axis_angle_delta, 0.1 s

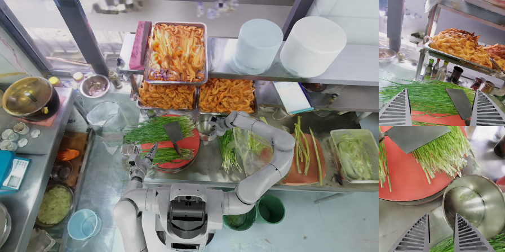R 543 -147 203, 17 33 -93, 95 -29 7, 47. L 355 251 371, 93 -3 -38, 9 -95 30, 119. Camera -145 6 1602, 46 0 -89, 4 -100 2

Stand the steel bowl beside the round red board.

right position: 0.3 0.6 -2.8; rotation: -0.02 0.70 0.71 0.7; gripper: 4.8
